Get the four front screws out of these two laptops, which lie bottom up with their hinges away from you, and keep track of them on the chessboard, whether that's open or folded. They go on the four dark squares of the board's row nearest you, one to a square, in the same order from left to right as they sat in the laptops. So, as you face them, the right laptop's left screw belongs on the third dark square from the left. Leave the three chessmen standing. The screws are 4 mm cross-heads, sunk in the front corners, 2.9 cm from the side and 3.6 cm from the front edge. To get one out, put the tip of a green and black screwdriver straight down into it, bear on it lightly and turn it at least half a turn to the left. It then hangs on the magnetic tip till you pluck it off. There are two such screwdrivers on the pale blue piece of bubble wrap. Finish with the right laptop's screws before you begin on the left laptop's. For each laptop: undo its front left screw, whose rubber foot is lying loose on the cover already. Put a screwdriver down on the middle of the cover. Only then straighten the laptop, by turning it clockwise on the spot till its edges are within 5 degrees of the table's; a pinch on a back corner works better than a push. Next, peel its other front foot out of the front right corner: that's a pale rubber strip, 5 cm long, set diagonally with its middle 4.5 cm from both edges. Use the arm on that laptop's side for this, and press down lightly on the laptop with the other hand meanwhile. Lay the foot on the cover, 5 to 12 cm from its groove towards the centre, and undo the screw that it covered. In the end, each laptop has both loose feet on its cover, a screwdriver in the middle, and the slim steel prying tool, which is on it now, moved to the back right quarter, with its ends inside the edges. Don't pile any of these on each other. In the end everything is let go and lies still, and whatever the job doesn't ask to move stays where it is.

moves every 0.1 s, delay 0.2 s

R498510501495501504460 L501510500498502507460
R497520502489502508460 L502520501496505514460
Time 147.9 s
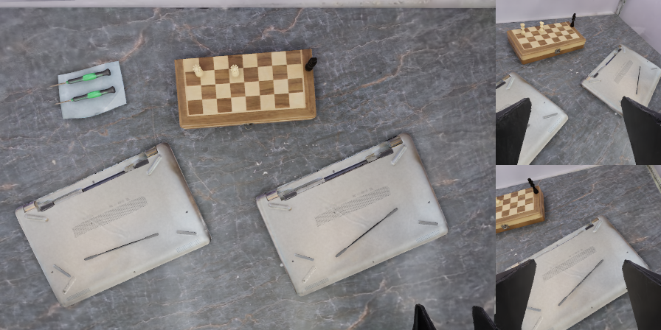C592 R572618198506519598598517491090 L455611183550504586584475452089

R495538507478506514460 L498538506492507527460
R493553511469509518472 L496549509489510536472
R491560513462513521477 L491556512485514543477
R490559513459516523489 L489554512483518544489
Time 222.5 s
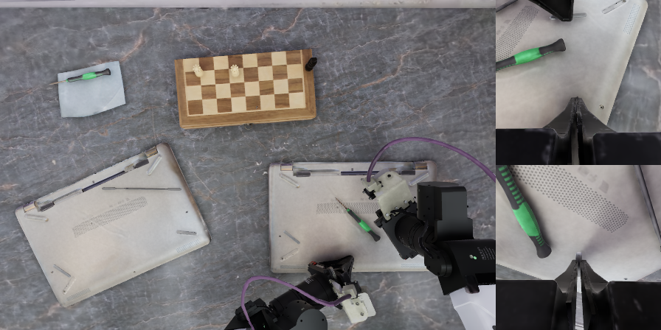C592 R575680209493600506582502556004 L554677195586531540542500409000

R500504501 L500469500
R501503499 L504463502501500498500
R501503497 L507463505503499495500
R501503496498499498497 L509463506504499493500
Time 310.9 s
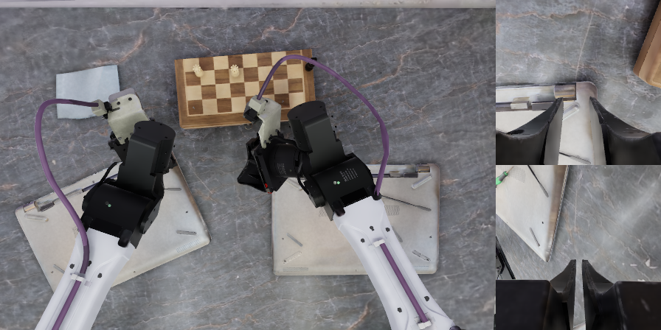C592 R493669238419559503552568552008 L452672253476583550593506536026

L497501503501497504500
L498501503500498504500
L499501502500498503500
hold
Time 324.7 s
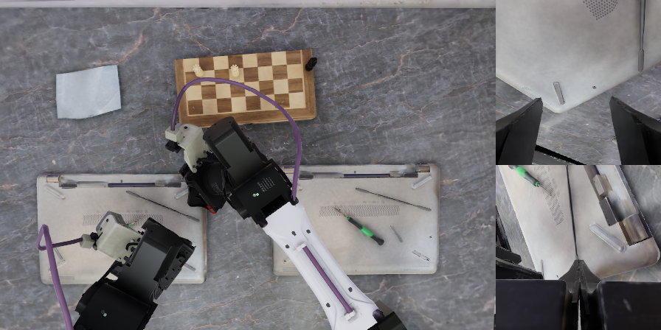C592 R468673225421559482537569563000 L464672196495600507556497583067

R500508499 L501502491497498499500
R500508499 L502499495
R500508498 L501499495
R500507498 L501499496
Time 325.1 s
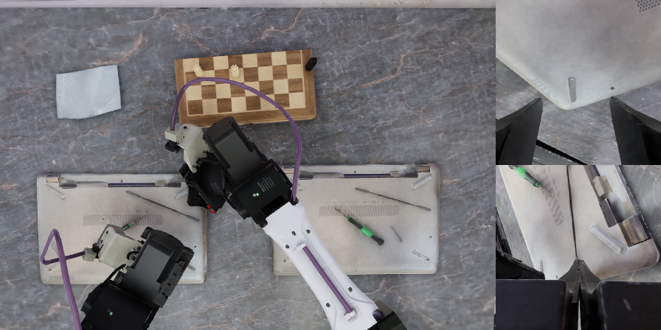C592 R468673225421558482536568564000 L464674193495600502551501586067

R500504499 L501499496
L501498496
L501498496
L501498497
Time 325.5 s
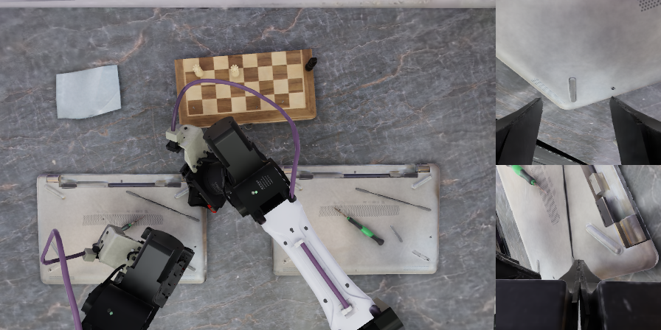C592 R468675225421558481536569563000 L464674192495600502551501586067

L500499497
L499500497
L499500498
L499500498
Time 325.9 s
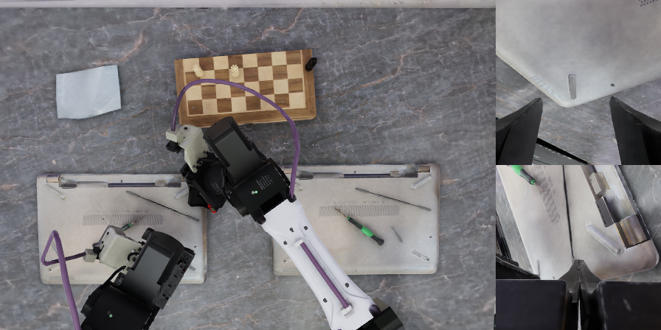C592 R468675225421558481536569563000 L465673192496600502551500586067

hold
hold
hold
hold
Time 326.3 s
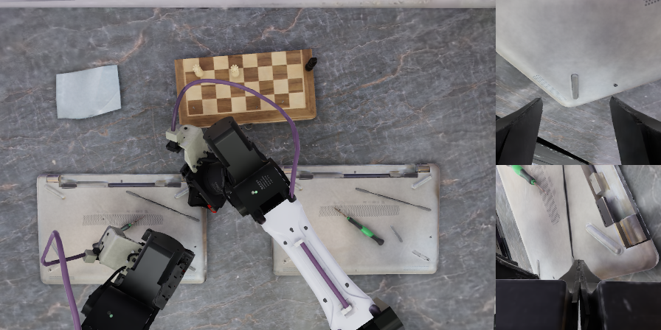C592 R468675225421558481536569563000 L465674192496600501551501586067

hold
R500501501 L501501501501501500460
R499503502501500501500 L502503501501501499460
R500506502 L503506501501502499466
R500511502 L503509501502502499493
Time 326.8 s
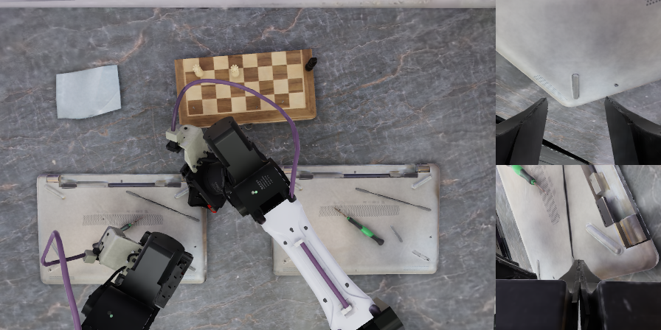C592 R468675225421558481536569563000 L465674191496600501551501586043

R500514501 L503511502
R501518499 L503512503
R502518498 L503512504
R502517498 L502512504
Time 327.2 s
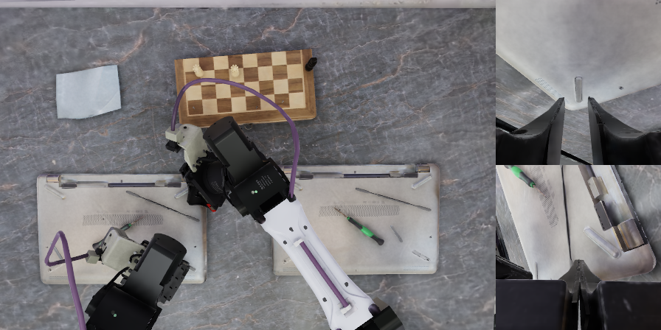C592 R467676226420557482535569564000 L465676190496600501552501585023

R502514498499500499500 L502511503500501500500
R502512499 L501509502
R502511499 L501507503
R502509499 L501507503
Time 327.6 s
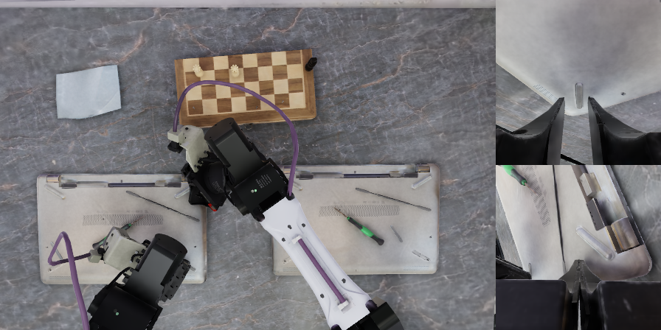C592 R467679225420558481535569563000 L465677190496600502552500585023

R502508499 L501507502
R502507499 L501507502
R502507499 L501507502
R502507499 L500507502
R502507499 L500505501
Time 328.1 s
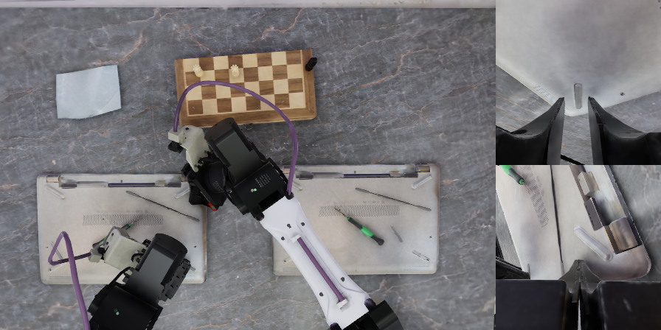C592 R467679225420557481535569563000 L465678191496600502552500585023

R502507499 L500502501
R502507499
R503507500500501497500
R503507500500501497500
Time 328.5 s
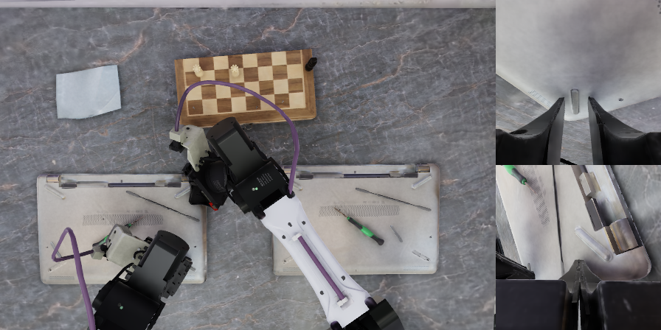C592 R467679225419556480533570563000 L465679191496600502552500585023

R503506500499501497500
R503506500499501497500
R503506500499501497500
R503506500499501497500
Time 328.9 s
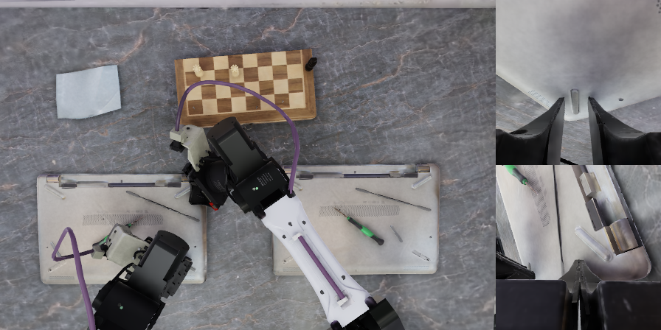C592 R467679225419555480533570563000 L465679191496600502553500585023

R503506500499501497500
R503506500500501497500
R502505500
R502505501
R502505501
R502505501
R502505501
R502505501
R503505501 L499500500500500500477
R503505501 L499500500500500500477
R503505501 L500500500500500500486
R502505501
R502505501
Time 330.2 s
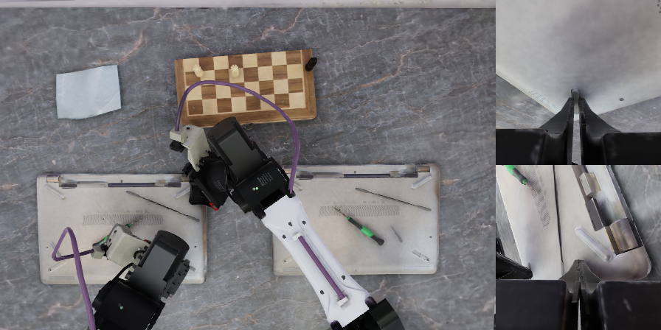C592 R467679225419555480533570563000 L465679191496600502553500585004

R502505501
R503505501 L497500500502499503496
R503505501 L495499501503498507496
R503505502 L495497501505497510496
R502505501 L495494501508497513496
R502505501 L496492499508498513496
R502505501 L496490498507499512496
R502505501 L497487498504499508496
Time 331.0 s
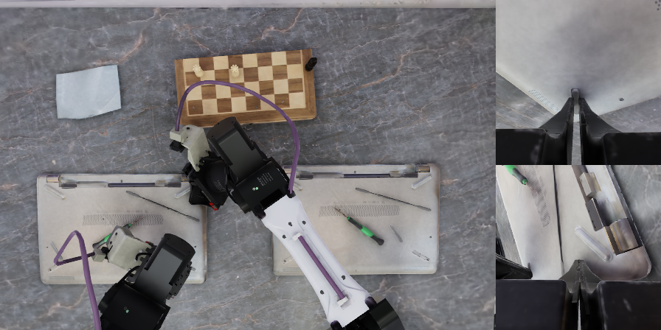C592 R467679225419555480533570563000 L465679191491599505553501585005

R503505501 L498484498502499505496
R503505501 L499482499501499503496
R503505501 L500481500
R502505501 L500483500
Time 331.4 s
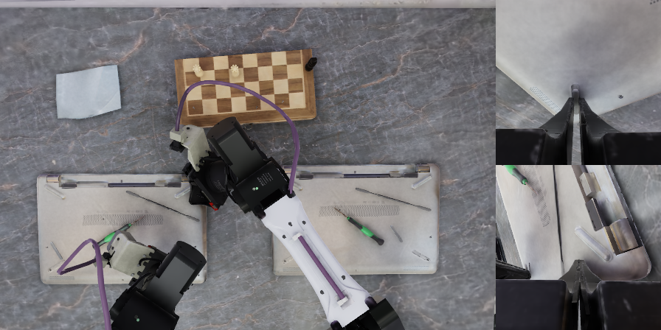C592 R467679225419555480533570563000 L466678191484598509553501585005

R502505501 L500486502503499501496
R502505501 L502488504504499500496
R502505501 L504488506505499499496
R503505501 L504488507505499499496
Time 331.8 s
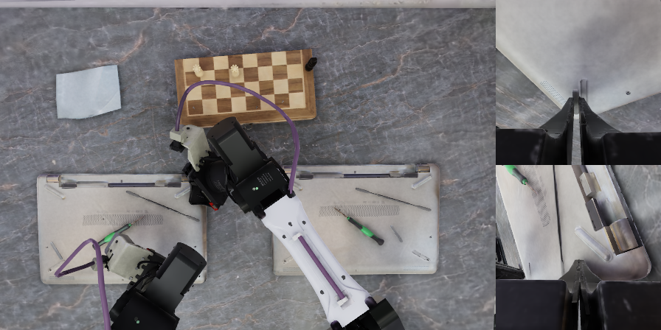C592 R467679225419555480533570563000 L465677189482598506553505585005

R503505502 L504488507505499499496
R503505501 L504488507505499499496
R502505501 L503490507505499499496
R502505501 L501494505503499500496
R502505501 L500499502
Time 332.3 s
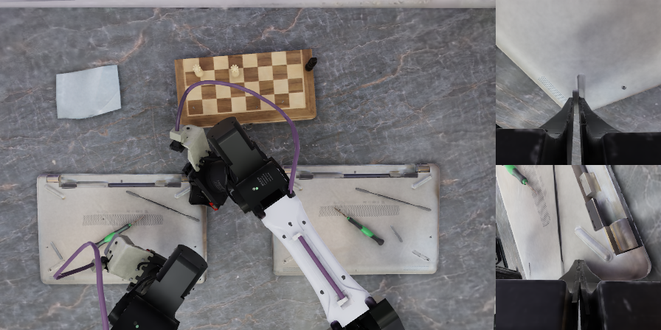C592 R467679225419555480533570563000 L465674190483598508553502585005

R503505501
R502505501 L500502500
R502505501 L500502500
R502505501 L500502500
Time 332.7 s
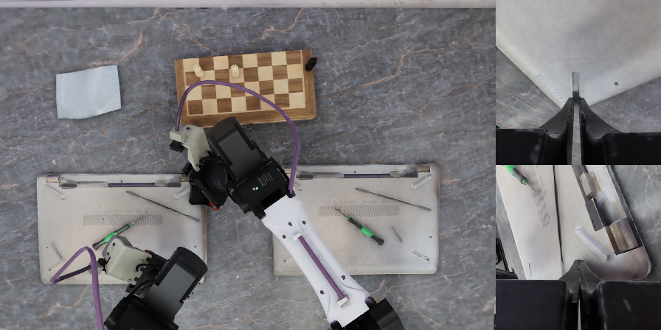C592 R467679225419555480533570563000 L465673191483598510552500585005

R503505502 L500502500
R503505502 L500502500
R503505501 L500502499
R502505501 L500502499
R502505501 L500502499
R502505501 L497502501498503499496
R502505501 L494502503498505497496
R502505501 L483501510496505495496
R503505501 L475501516495506492496
R503505501 L468501521495504491496
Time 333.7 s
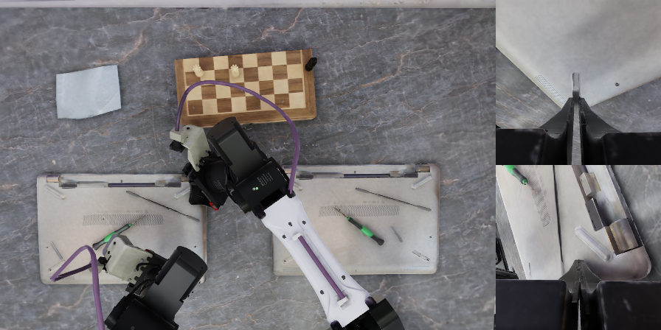C592 R467679225419555480533570563000 L465673191483598510554501584005

R503505501 L467502522496504490496
R503505500 L476505517497503491496
R503505500499501497500 L484509515498502492496
R504500499499501497500 L495513508499503494496
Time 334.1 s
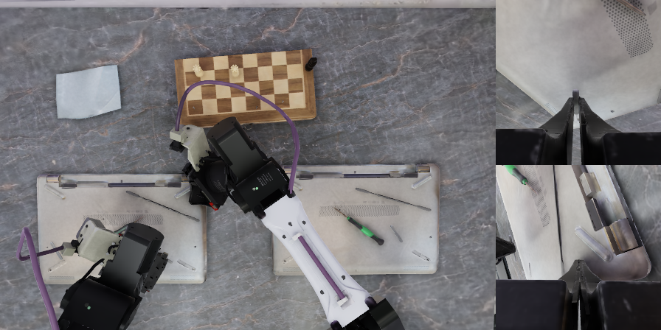C592 R467679225419555480533570563000 L453673198488599505552502586005

R505494498498501496500 L500515504500502495496
R504484497498501496500 L503513500500502496496
R504474497498501497500 L501512496499502497496
R501470499499500500500 L501511494498502498496
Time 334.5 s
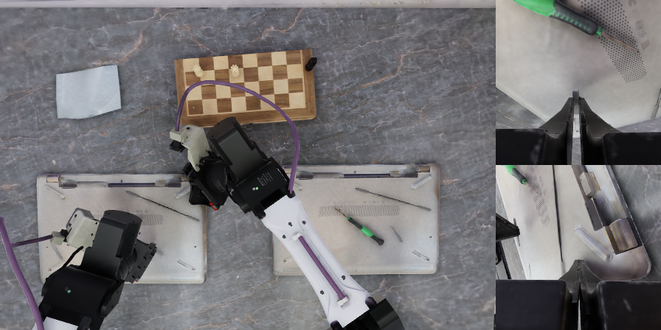C592 R468679225420556481534570563000 L450675201491599505551501586005

R497465501501499503500 L500510493497502498496
R493466502502498506500 L500508493497502498496
R489465503503498509500 L499508493497501498496
R488466503503498511500 L500507494498501498496
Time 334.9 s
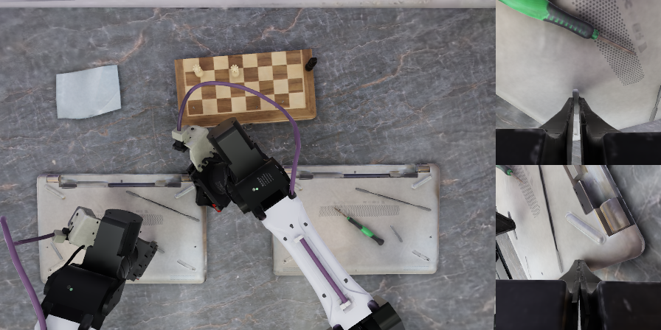C592 R471680225426564481543567560000 L450676201491599505552501586005

R487466503503497512500 L500507494498501498496
R487465502502497512500 L500506494498501498496
R487465502502497512500 L500504497
R487466501502497512500
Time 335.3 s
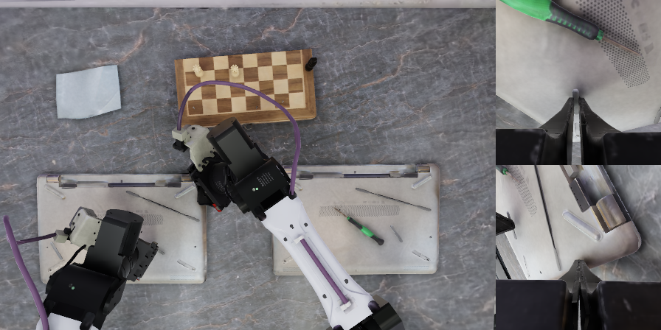C592 R472680225427566482544566561000 L450678199492600503553502585005

R489470500501497511500
R491476498500497509500
R492478498500498508500
R494482499501499506500
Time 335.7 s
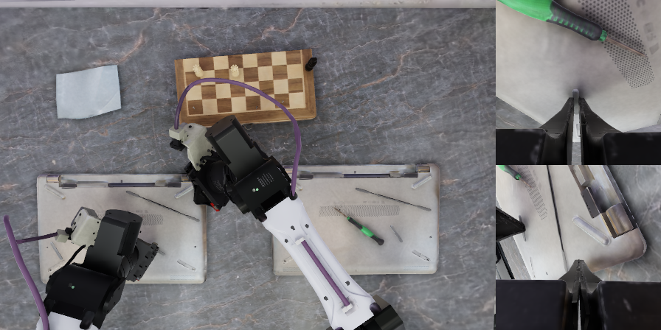C592 R470677226424563482541567562000 L450678200493600503553501585005

R497488499500500503500
R499491499
R501496499
hold
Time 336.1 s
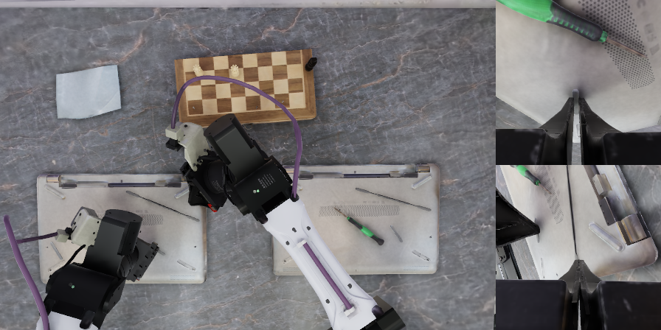C592 R468672226421558481535569563000 L450678200493600503553501585005

R502504499
R502505499
R502506499
R502505499
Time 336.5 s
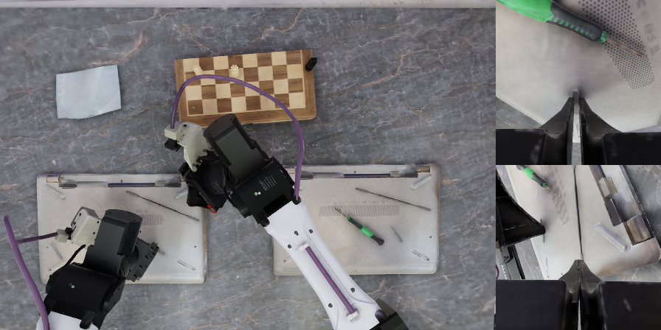C592 R468670226420557481535569563000 L450678200493600503553501585005

R501505499
R501504499
R501503500
R501503500
hold
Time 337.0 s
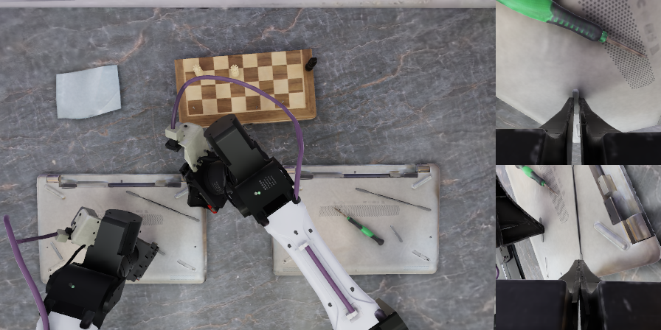C592 R468671225420558481535570562000 L450678200493600503553501585005

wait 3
L500500500500500500523
L500500500500500500523
L500500500500500500520
hold
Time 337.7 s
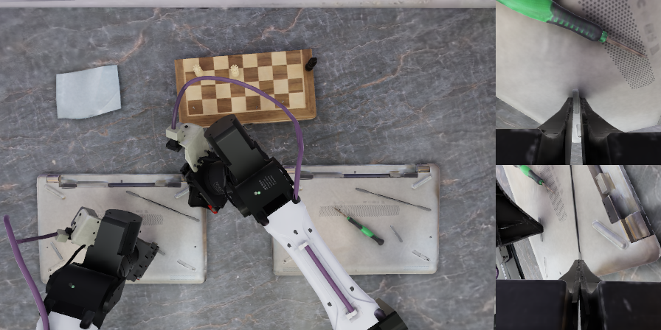C592 R468672225421558481536570562000 L450678200493600503553501585015

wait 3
L500497497
L499494495498500500500
L500486497499503499500
L501477499500506498500
L502471506507516494500
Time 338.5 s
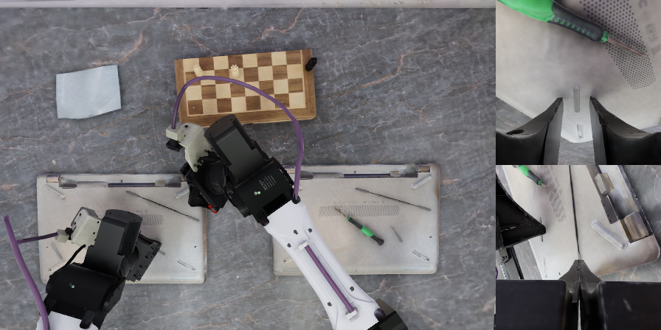C592 R468672225421558481536569562000 L450678199492600503553502585026

L504466516514526489500
L501466522524540484500
L498469525531550481500
L495476522535556481500
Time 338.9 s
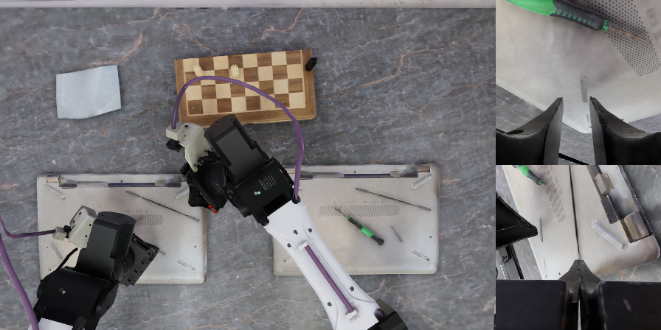C592 R468672225421558481536569562000 L449675198497600504563498578026

L494481518537559482500
L495482518540559484500
L496482519544559485500
L497480518548557486500
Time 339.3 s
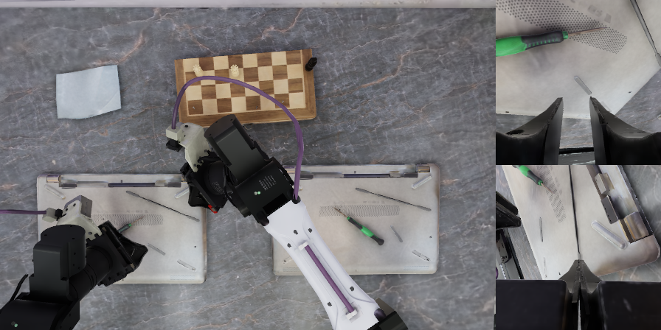C592 R468672225421558481536569562000 L444671201521595525586470541026

L497479518551556487500
L497477517555554488500
L498476517558552489500
L498476515561548491500
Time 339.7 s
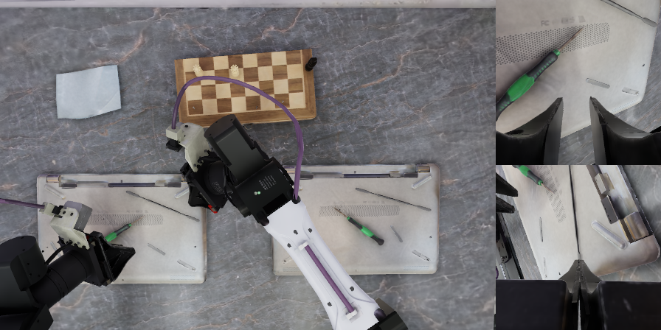C592 R468672225421558481536569562000 L438671203547579539588454487026

L498477514562544491500
L498482513560537493500
L497485512557532493500
L499490510548523494500
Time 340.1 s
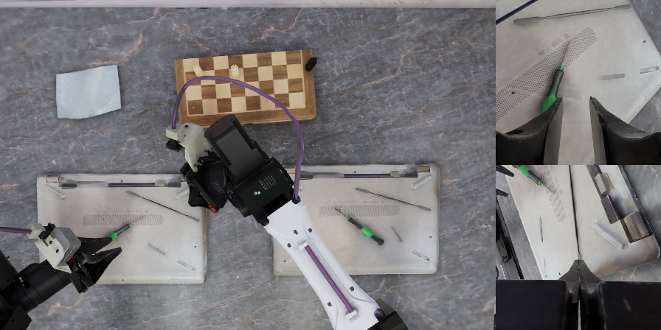C592 R468672225421558481536569562000 L433669206569555548570467437026

L499493509539517494500
L503496505524510494500
L504497503514506495500
L506493502509503495500
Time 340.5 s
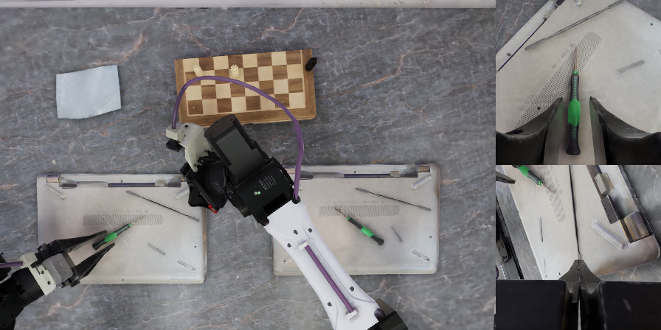C592 R468672225421558481536569562000 L430672208580534549554495416026

L505490502507502495500
L505490502506502495500
L504489503505502496500
L504489503505502496500
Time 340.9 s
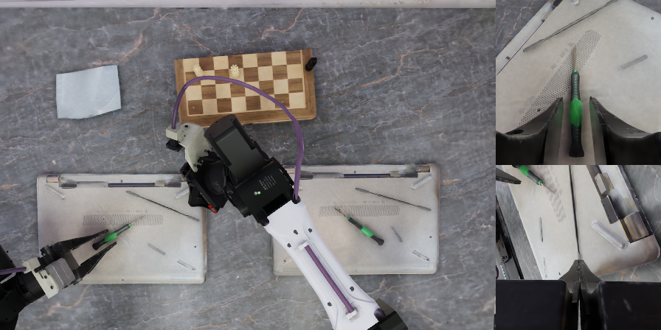C592 R468672225421558481536569562000 L430673208581533549553497415026

L504489503505501495500
L504490503504501496500
L503492503503501497500
L502495502
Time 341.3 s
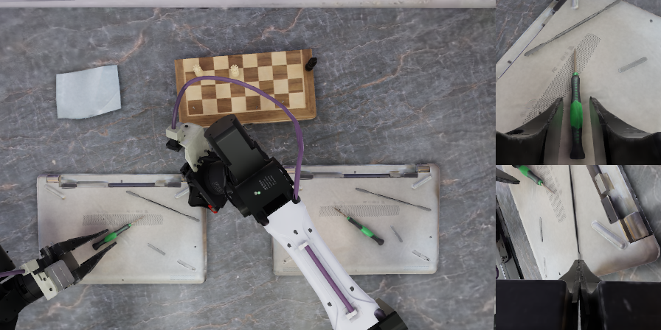C592 R468672225421558481536569562000 L431672208582530549552498415026

L501496501
L500498501
L499499501
hold
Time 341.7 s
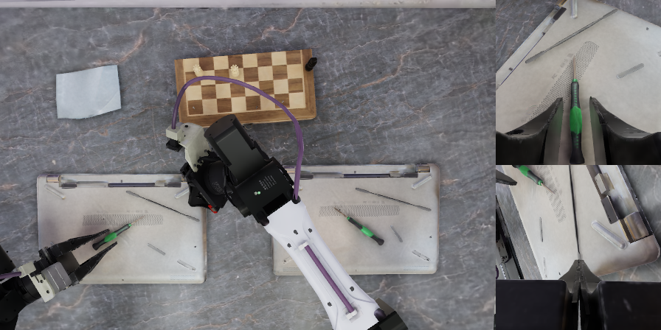C592 R468672225421558481536569562000 L432671208583527549552498414026

L499499502
L499499502
L499499502
L498499502
L498499502
L498499502
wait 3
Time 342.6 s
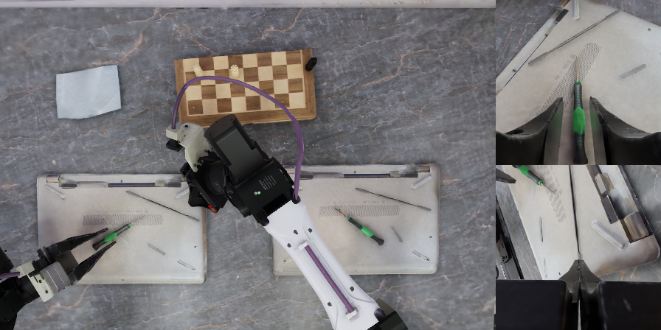C592 R468672225421558481536569562000 L431670209583527549551499414026

hold
L499503500501499501500
L498505502502498501500
L498510501502498501500
L499516497501497501500
L501520493498498500500
L502522492496498499500
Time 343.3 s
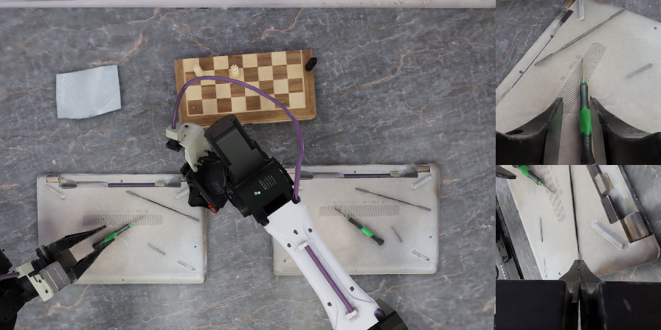C592 R468672225421558481536569562000 L430670210582527551552503414026

L501519493495498498500
L502519492494498498500
L502516491494498498500
L502513492495498498500
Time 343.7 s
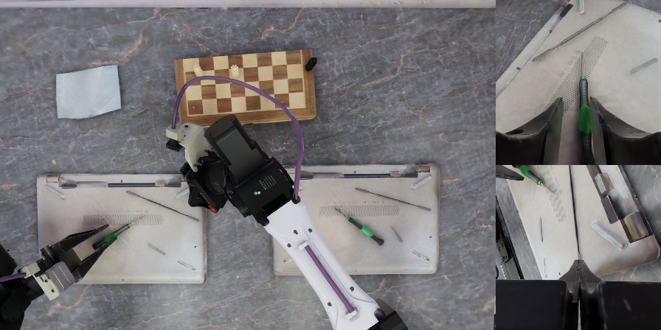C592 R468672225421558481536569562000 L431673210582527551552505415026

L502512492495498498500
L502511492494499498500
L502511492494499498500
L502511492494499498500
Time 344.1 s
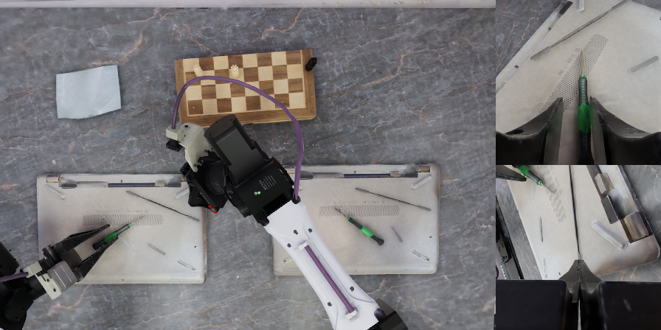C592 R468672225421558481536569562000 L431674210582526551552505415026

L501509493495499498500
L501508494496499499500
L500504496
L500502498
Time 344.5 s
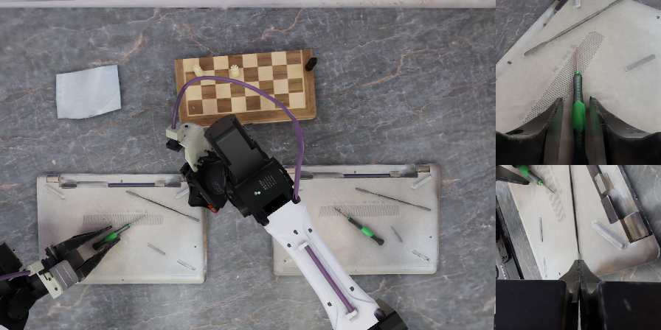C592 R468672225421558481536569562000 L431676209582526551553501415026

hold
hold
L500500500499500501474
L500500500499500501474
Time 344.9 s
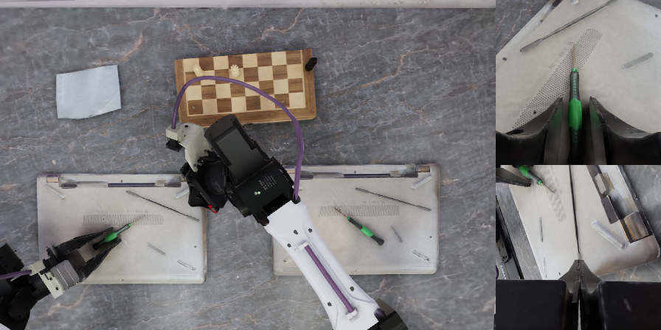C592 R468672225421558481536569562000 L431677208582527551553500415026

L500500500500500501483
L500500500500500500488
L500500500500500501488
L500500500500500501488
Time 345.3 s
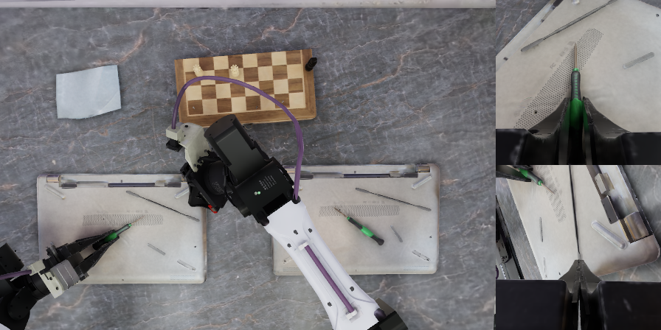C592 R468672225421558481536569562000 L431677208582527551553500415012

R499494505507498507500 L500498499499500500490
R498489510514495513500 L501495497497500500490
R506482510523493522500 L502490495496500501490
R512473511532491530500 L503484494496501503490
R526471508539491533500 L509479491499505512490
R531467510545492536500 L514475490502510520490
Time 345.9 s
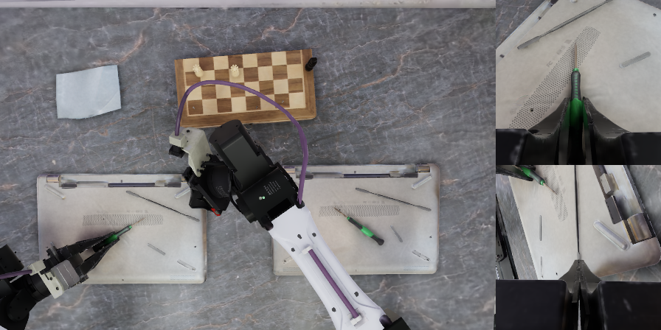C592 R470672224417553483529568568000 L431676207581529551554497416012

R534471507548492535500 L524472487506518532490
R535476503549492532500 L530472484508523541490
R537484499549493528500 L531474482510526546490
R539488496550495525500 L528476481510527548490
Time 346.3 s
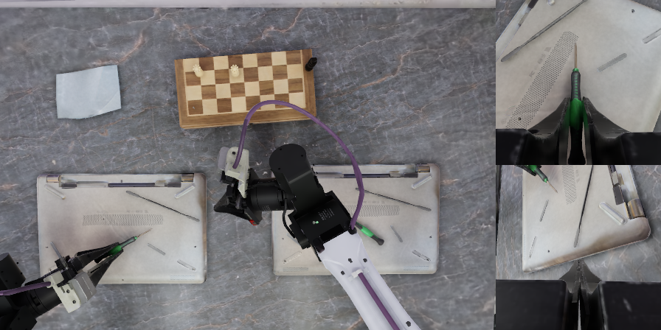C592 R482667223405531492510550586000 L437670202578546542544507410012

R540496494546497520500 L522480484509526549490
R539501493543498516500 L518481486509526549490
R531506495531499510500 L516483487510525550490
R523511495520500506500 L514483489510525549490
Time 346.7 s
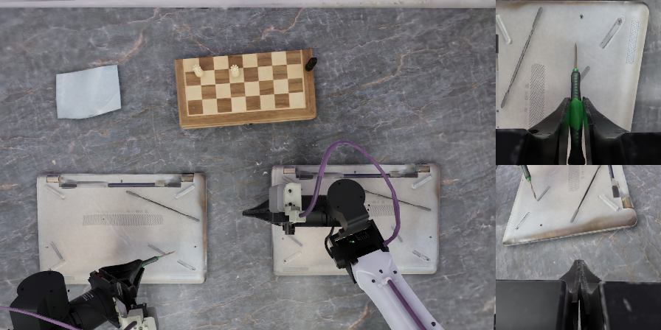C592 R496668220401511499501519598000 L450662195561576523505526403012

R512511498511500503500 L513487491510524550490
R505512499505500501500 L513488493509523550490
R501513501 L516489495510522547490
R501515502 L520488497510522545490
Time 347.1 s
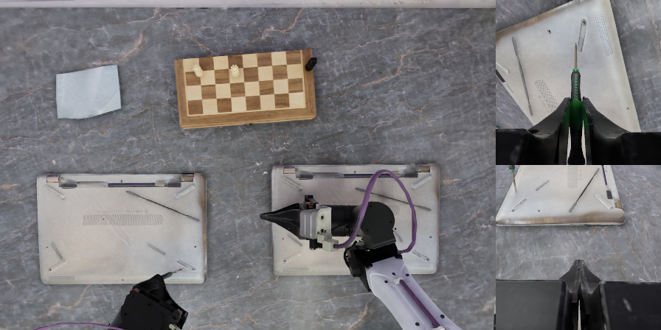C592 R503667219400504501501499600000 L460658189526596514461523411012

R501516501 L520492500509518535490
R501517501 L520496501508515526490
R501515501 L513500502506509515490
R501509501 L510502503504505507490
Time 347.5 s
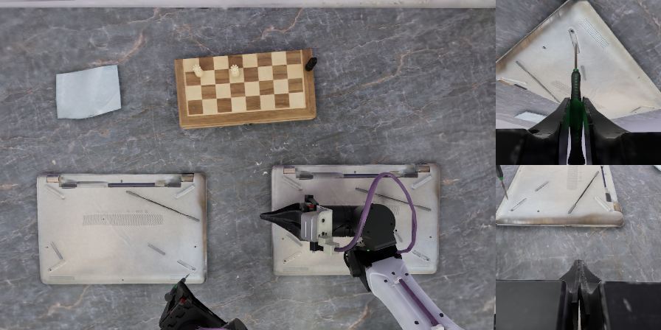C592 R503668219400503500500497600000 L470659187487598517433503426012

R501502502 L507500504503502502490
R501499502 L506500504
R501499502 L506499503
L507499503
